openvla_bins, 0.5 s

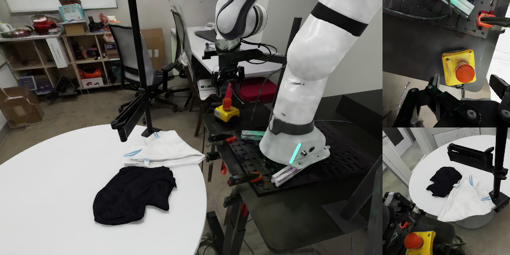R 151 -133 850, 9 90 43, -89 27 -37, 83. Camera 659, 0 -80 -59

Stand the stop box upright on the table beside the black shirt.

128 140 134 128 128 127 255
